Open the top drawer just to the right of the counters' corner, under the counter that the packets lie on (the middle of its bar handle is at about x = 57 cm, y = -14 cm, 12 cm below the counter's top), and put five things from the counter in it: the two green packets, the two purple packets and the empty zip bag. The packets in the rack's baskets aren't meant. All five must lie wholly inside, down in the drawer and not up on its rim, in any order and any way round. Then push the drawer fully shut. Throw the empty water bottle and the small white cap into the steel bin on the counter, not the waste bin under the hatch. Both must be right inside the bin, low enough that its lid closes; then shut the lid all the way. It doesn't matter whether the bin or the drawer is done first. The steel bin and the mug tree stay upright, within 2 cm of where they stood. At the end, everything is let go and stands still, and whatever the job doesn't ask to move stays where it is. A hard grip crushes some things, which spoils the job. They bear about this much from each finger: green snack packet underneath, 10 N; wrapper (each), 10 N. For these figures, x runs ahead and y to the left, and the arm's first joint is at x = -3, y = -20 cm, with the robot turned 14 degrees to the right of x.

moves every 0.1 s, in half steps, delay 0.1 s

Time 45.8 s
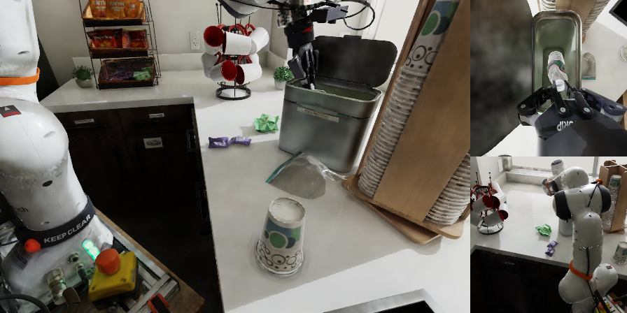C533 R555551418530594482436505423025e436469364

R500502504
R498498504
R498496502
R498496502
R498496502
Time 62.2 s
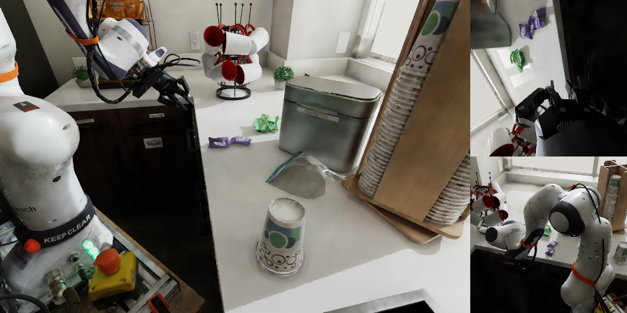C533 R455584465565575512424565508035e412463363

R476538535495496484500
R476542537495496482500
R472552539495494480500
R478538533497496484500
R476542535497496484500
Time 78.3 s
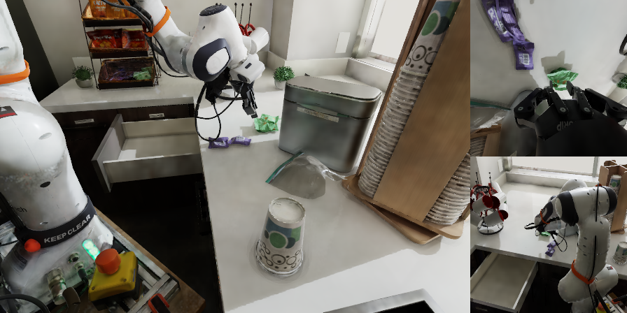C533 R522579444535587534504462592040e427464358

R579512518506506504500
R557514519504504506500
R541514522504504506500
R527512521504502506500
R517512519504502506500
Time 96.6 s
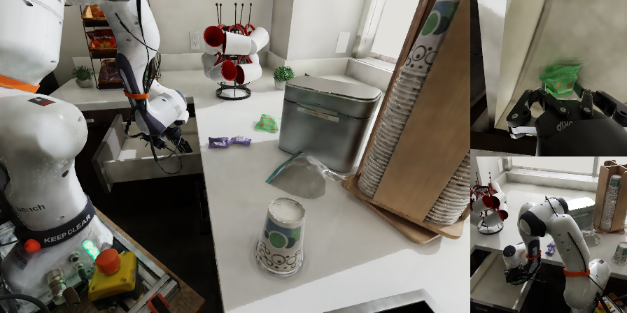C533 R447640466528595516435506576073e423486397

R486502499
R490500498
R494500498
R496500496
R496500496
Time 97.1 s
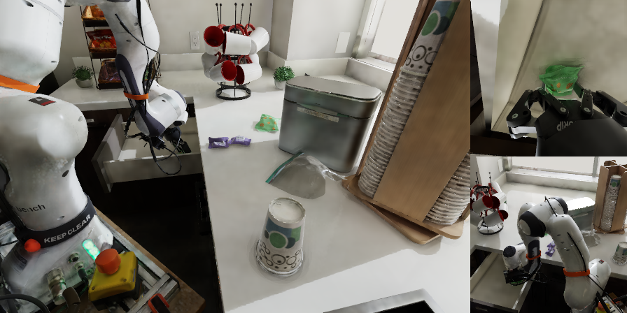C533 R446641466527595517435505576073e423486398

R496500496
R496500496
hold
hold
hold
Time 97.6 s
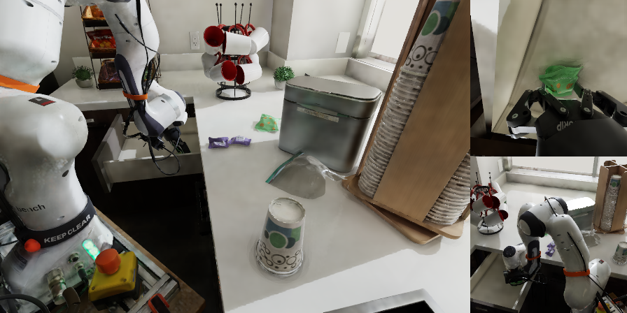C533 R445641466526595517436504576073e423486398

R502498500
R502498500
R502496500
R504496498
R504498498
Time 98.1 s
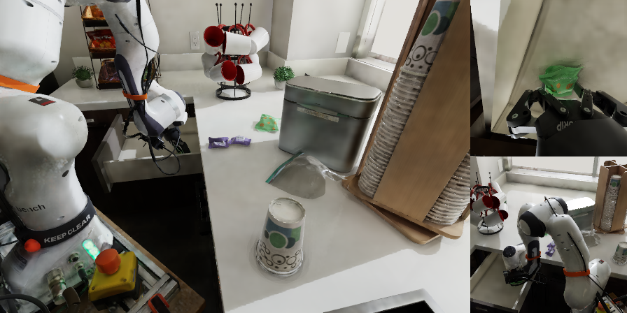C533 R445641466526595517435505576073e423486398

R504498498
R504498498
R504496498
R504496498
R504496498500500500512
R504496498500500500512
R502498500500500500509
R500496500
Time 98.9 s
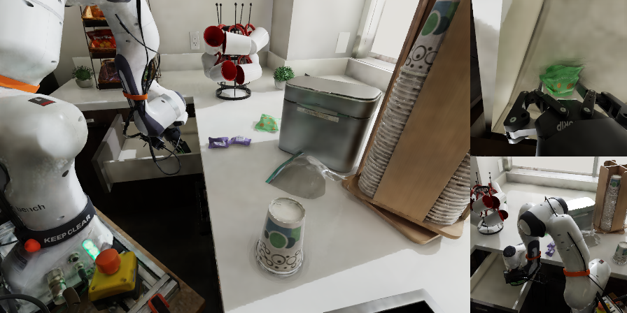C533 R446641466526595516435505576085e423486398

hold
hold
hold
hold
hold
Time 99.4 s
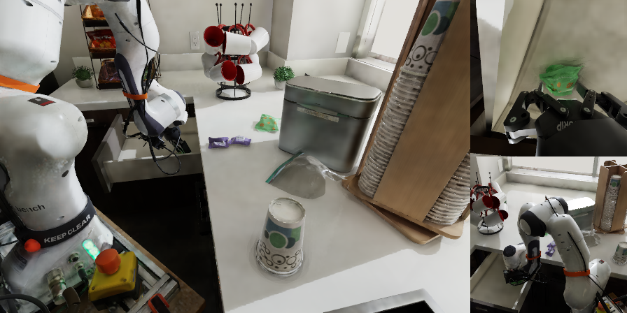C533 R446641466526595517435505576085e424484395

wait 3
R502454500
R502406500
R502364498500498502500
R502336494498496502500
R501328486494492506500
R499330482490488508500
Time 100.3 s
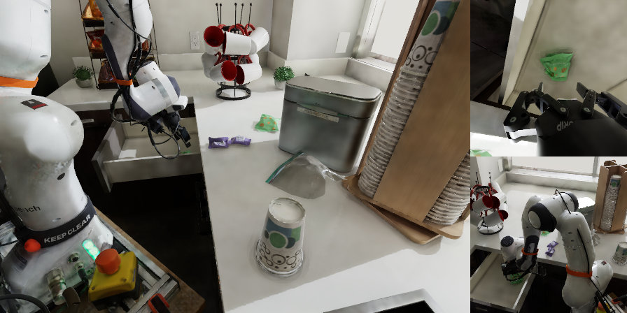C533 R446620468524596515435504576085e423474383

R509338476488486509500
R523344475487484511500
R560370469485484513500
R592392464485484515500
R622426466487484515500
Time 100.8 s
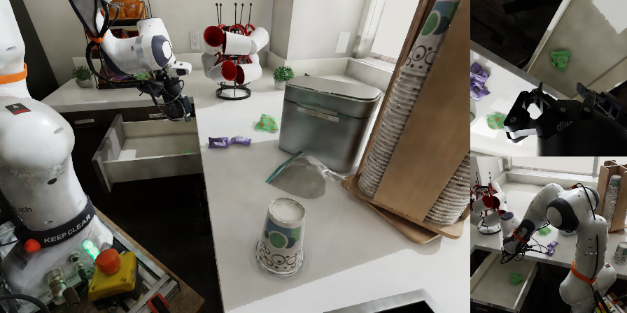C533 R452593461514599506427506568085e418464364

R640452471487486515500
R649476477487488513500
R655490485487488513500
R660498502487488513500
R665504516487488513500
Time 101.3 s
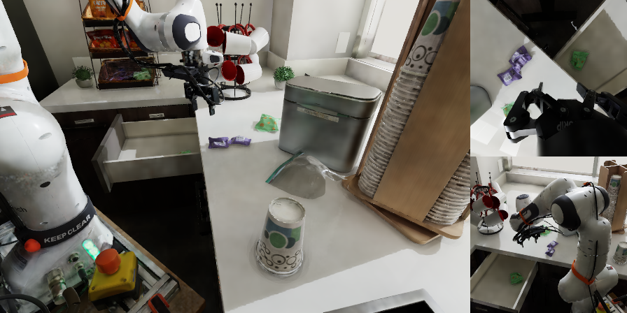C533 R477585451505600497420505560085e423464362

R671508534487490513500
R674510546487490515500
R673512564487490513500
R675514576487490513500
R674516586485490513500
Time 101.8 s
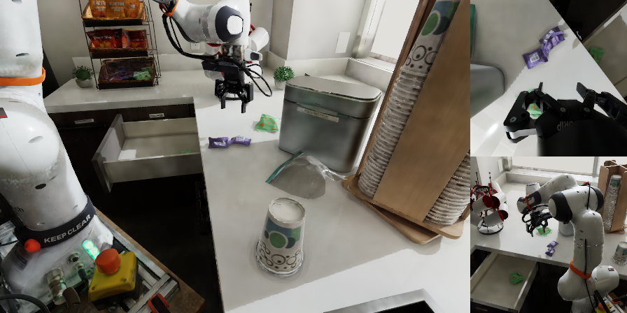C533 R504583453496599489415502553085e438474372

R668518590485492511500
R638522577488494507500
R629522572492496502500
R623516566492498500500
R609514555492498498500
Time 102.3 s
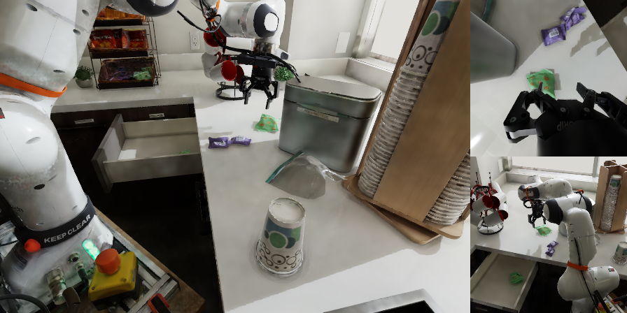C533 R523583463487598482412496547085e454494386

R600516547492500496500
R588518544494500492500
R584504548501502484500
R580478552505502476500
R564462543505502476500
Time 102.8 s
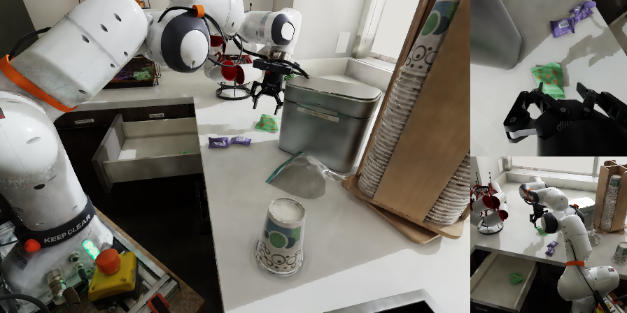C533 R532588466481596479411492546085e463517394

R539478528499502482500
R525504517495502486500
R521520511493504488500
R520522509492504490500
R520512507494504492500
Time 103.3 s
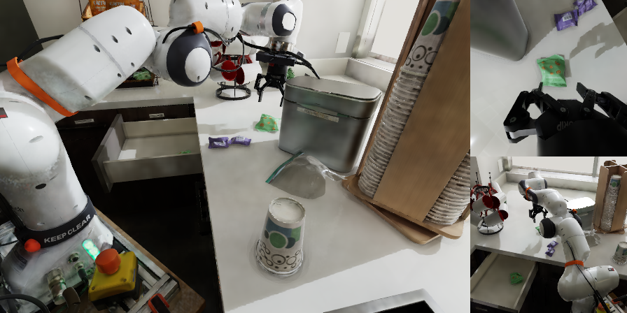C533 R534585468486597479411497545085e463525397

R518496507498504494500
R514484505
R510482502
R504486500
R500496498
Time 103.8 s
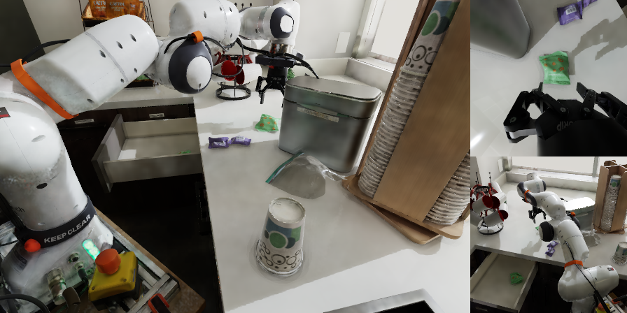C533 R537585470490598480411501546085e463529398

R498500496
R498502496
R498502496
R498502496
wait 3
R498496502
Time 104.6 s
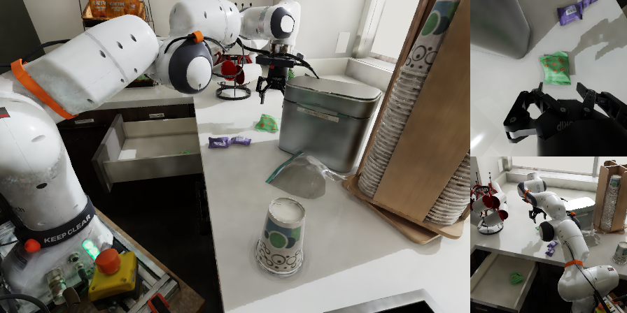C533 R537586469489597479412500547085e463528398

R498494502
R500496504
R500498504
hold
R502502504
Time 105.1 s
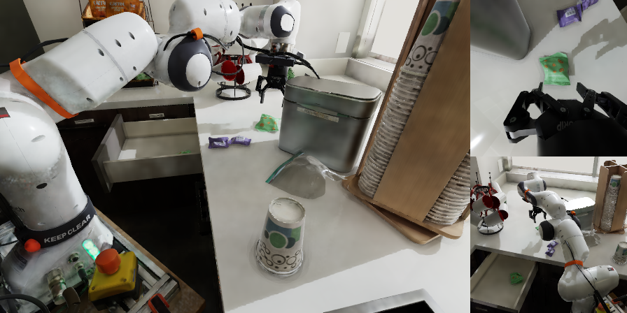C533 R536585468489597479412500547085e463527397

R502502504
R502502504
R504502504
R504500504
R500526500502498500500
R502542498
R498544496
R493544488
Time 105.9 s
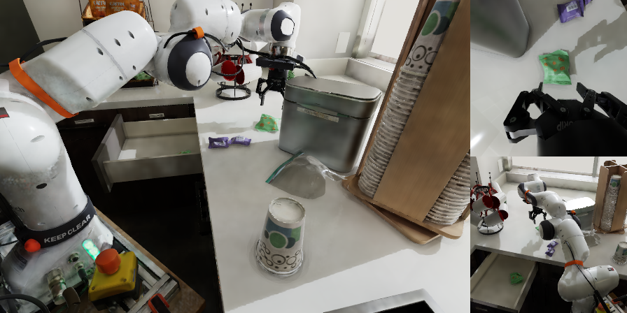C533 R537590470490598481411500546085e463525397

R487536483
R487526483498498502500
R489524485
R491522488
R495520488
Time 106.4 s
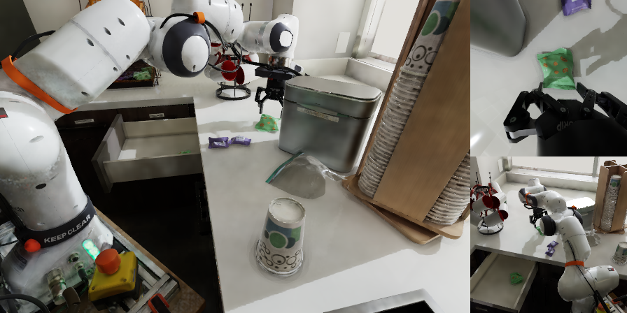C533 R536597468489597480411499545085e462518395

R496518490
R498516490
R498514490
R498514492
R500508494
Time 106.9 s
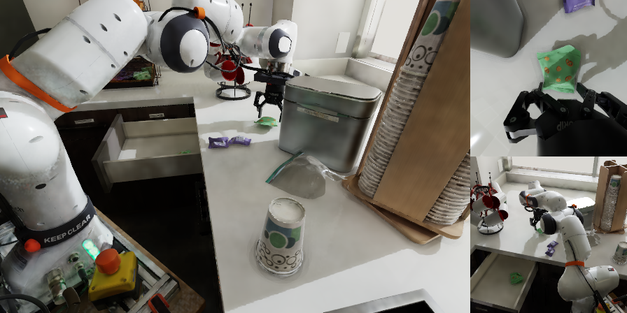C533 R535601467489597480411499545085e462516394

R502504494
R502500496
R504498498
R504498498
R504498498
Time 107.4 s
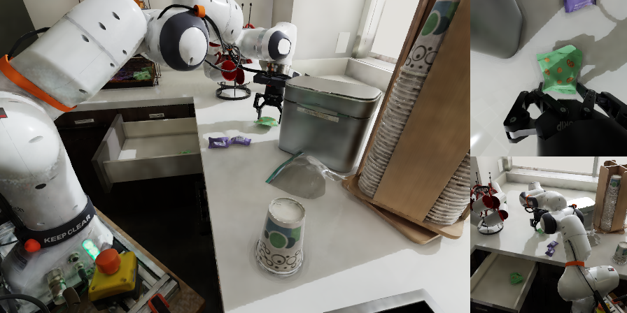C533 R535601467489597480411499545085e462515394

R504498498
hold
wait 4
R498500502500508498500
R494500502500516498500
R494500502498514500500
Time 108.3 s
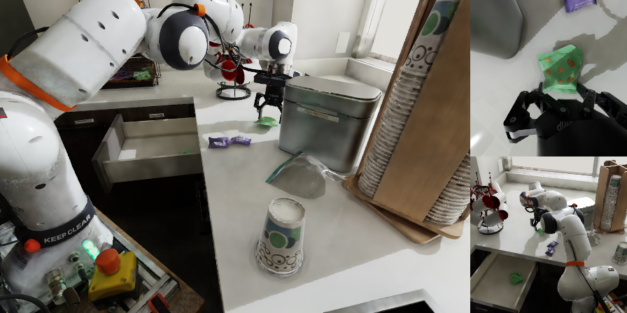C533 R535601467489597480412500547085e462514394

R494500502500510500500
R496500502
R496500502
R496498502
R496498502
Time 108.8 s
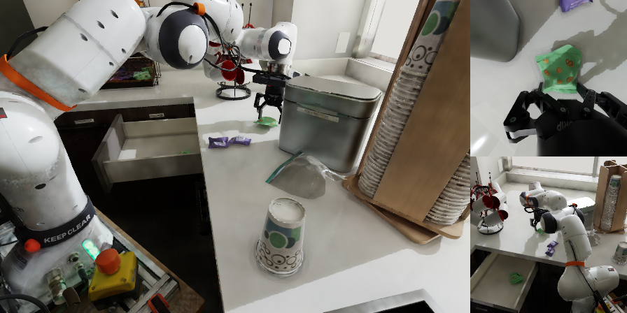C533 R535601466489597480414500550085e462514394

R496498502
hold
hold
hold
hold
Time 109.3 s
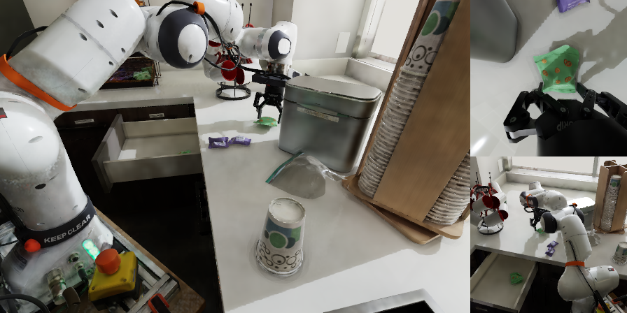C533 R534601467488597481414499551085e462514394

hold
hold
hold
hold
R500502500
R500504500
R500504500
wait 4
R496502502
R494500504
R494500504
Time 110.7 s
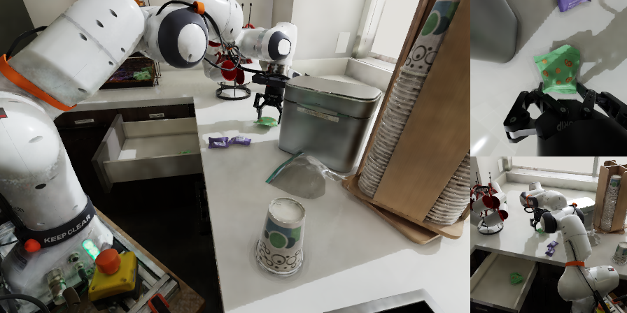C533 R534601467488597481414500551085e462514394

R496500502
hold
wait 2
R504498496
R508496492
R508496494
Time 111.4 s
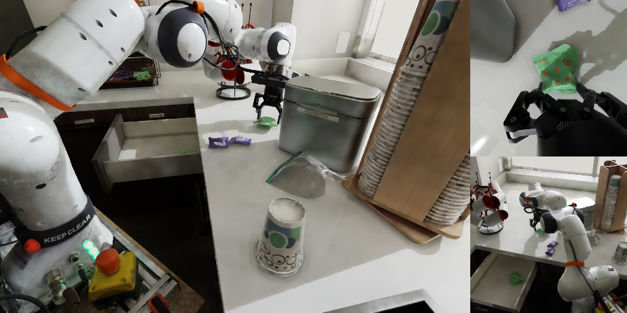C533 R534601467489597481414500551085e461513394

R506498496
R504498498
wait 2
R496500494498492502500
R492500490498488504500
R489500485496482504500
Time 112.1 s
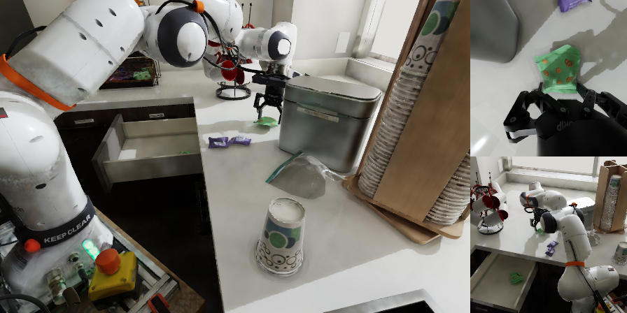C533 R535601466489597481413500550085e461513394

R485498481494480504500
R483498477494480504500
R483496477492480502500
R487496481494484500500
R491496486494488498500
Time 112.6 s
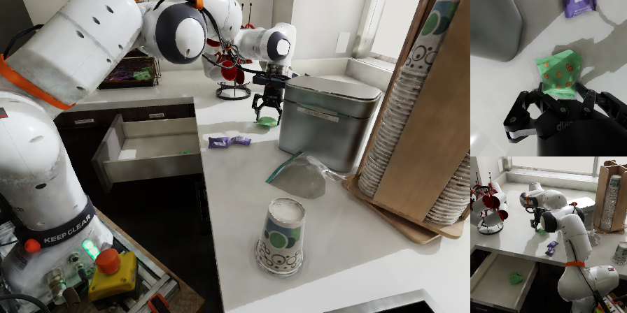C533 R532601464487597478409498542085e461511393

R494496490494490498500
R498498492496492496500
R500500494496492496500
R502500494496494496500
R500500496496496498500
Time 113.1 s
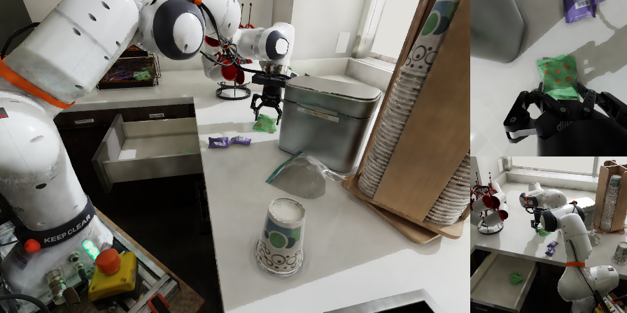C533 R532601463489597477408499540085e460509393

hold
hold
hold
hold
hold
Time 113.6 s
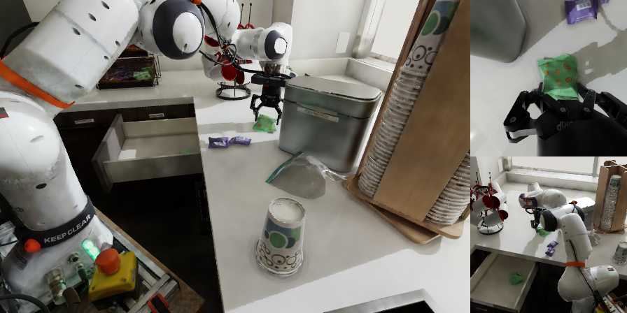C533 R532601463490596476408500538085e460509393

hold
R502500504504504498500
R504500508508506496500
R505500512510510496500
R503498512512512497500
R500498510510512498500
R496500506508510500500
R492500506506508502500
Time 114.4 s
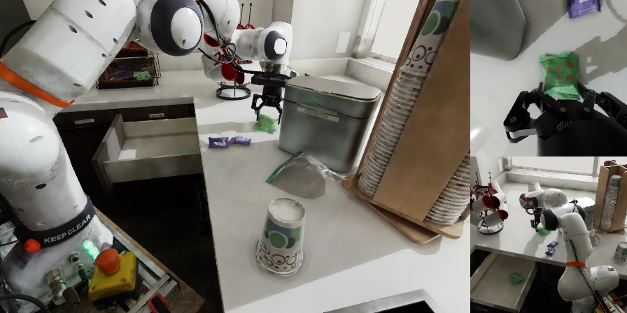C533 R534601464493598479409502540085e460507392

R492500506506508502500
R494502506506508502500
R494500506504506502500
R496500502
hold
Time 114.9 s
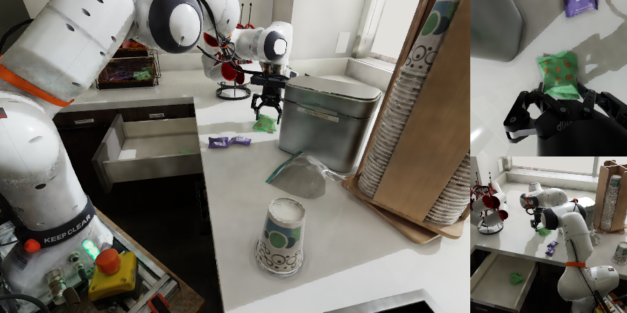C533 R533601464491598481410500543085e459506391

hold
hold
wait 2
R502500502500500500495
R502500502500500500495
hold
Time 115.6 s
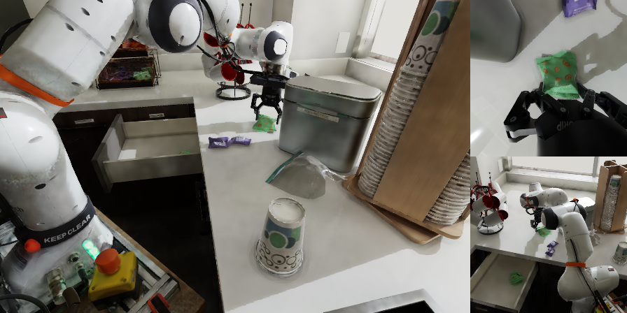C533 R532601465491598482410500543079e459506391

hold
hold
hold
hold
hold
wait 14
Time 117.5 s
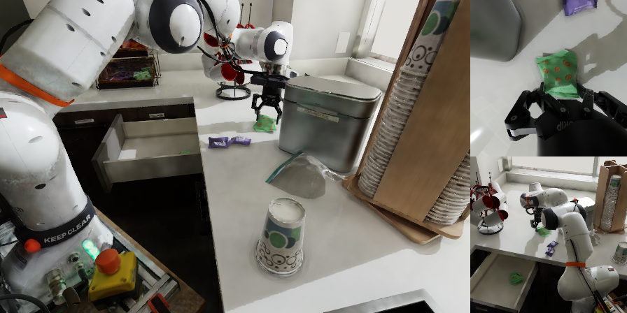C533 R533601465491598482410500544080e460506391

hold
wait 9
R500500498500500500506
R500500498500500500506
hold
hold
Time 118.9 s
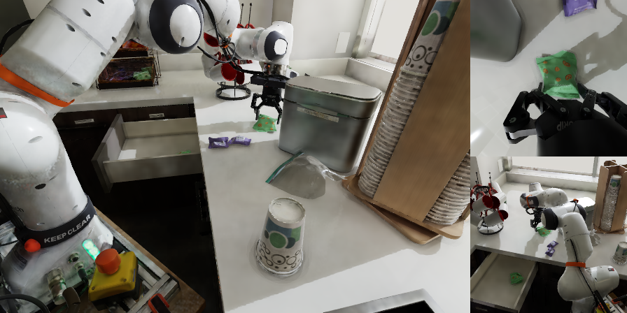C533 R533601465491598482410500544086e460506392

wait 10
R500500500500500500493
R500500500500500500493
R500500500500500500495
hold
hold
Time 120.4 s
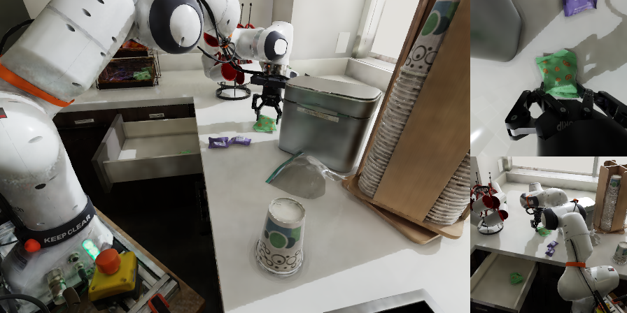C533 R533601465491598482410500544078e460506391

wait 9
R500500498500500500506
R500500498500500500506
hold
hold
hold
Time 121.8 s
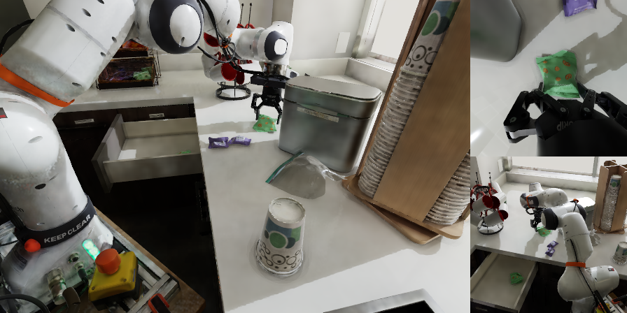C533 R533601465491598482410500544083e460506391

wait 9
R500500500500500500491
R500500500500500500491
R500500500500500500493
R500500500
hold
hold
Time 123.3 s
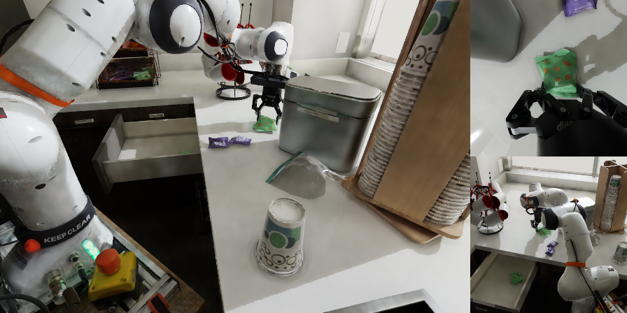C533 R533601465491598482410500544075e460506391

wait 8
R500500500500500500506
R500500500500500500506
R500500500500500500506
R500500502
R500500502
R500500502
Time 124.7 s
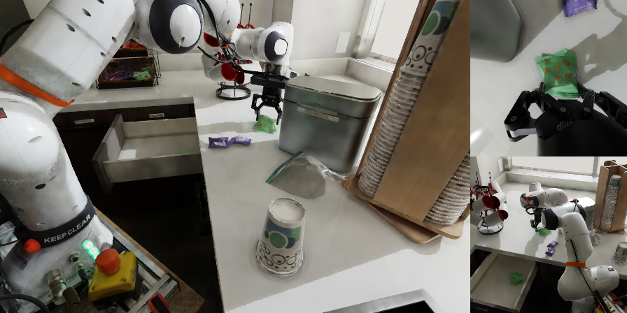C533 R533601465491598482410500544081e460506391

R500500502
R500500500
R500500500
R500498500
R500498500
R500498500
R500500500
hold
R500500500500500500493
R500500500500500500493
R500500500500500500495
R500500500
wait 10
R500480500
R500462500
R498428500
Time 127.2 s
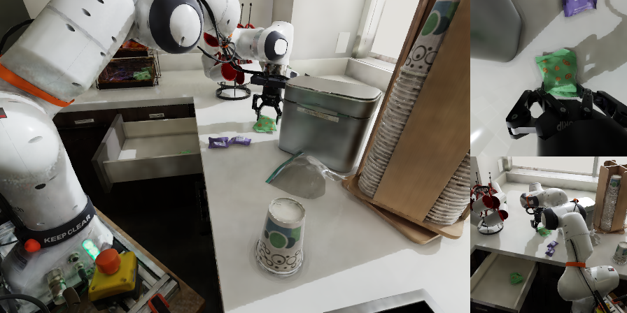C533 R533600465491598482410500544075e459505391

R498398500
R498416500
R498446502
R498480502
hold
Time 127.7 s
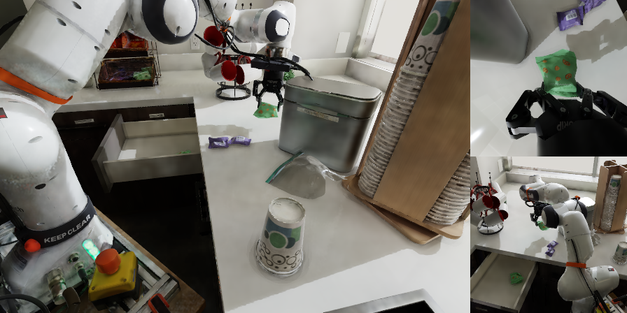C533 R533586465491598483410500544075e458502390

R500506502
R502506502
R502506502
R504504502
R506502504
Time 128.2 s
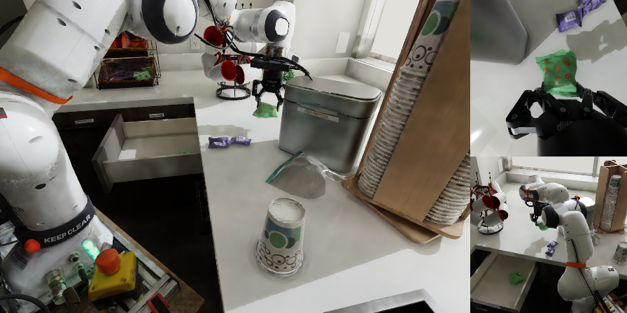C533 R532587464490598482410499544075e458502390

R506500502
R504498502
hold
hold
hold
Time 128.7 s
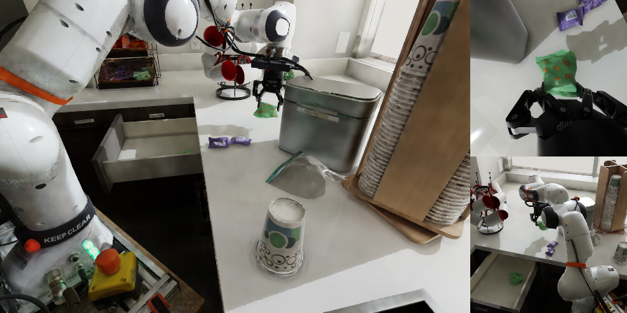C533 R533587465491598482410499544075e458503391

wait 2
R472502507500498500500
R443502515500496500500
R417502522
R425500516
R419494514502498498500
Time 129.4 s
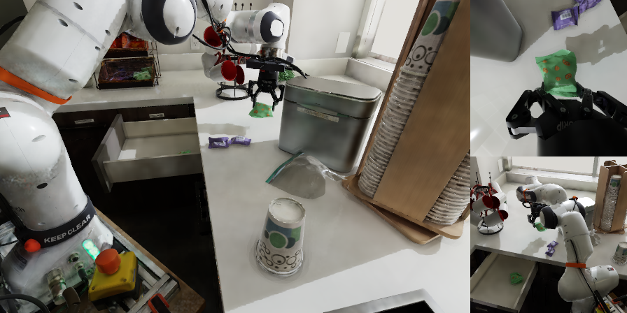C533 R524588469491598480408499540075e455500392

R415492512
R403494513502500498500
R420494508
R415496510504500498500
R411496510
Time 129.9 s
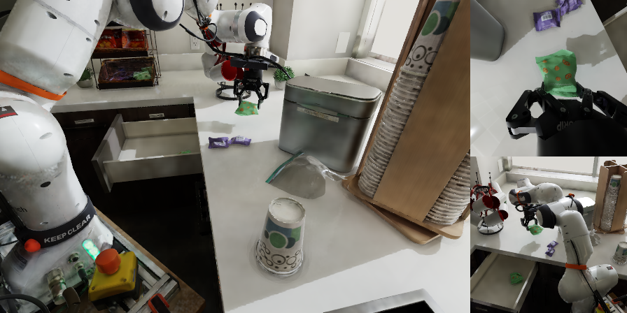C533 R512588473491598480407500538075e449495392

R401496513504500498500
R420496506
R416494508504500498500
R411496510
R401496513504498498500
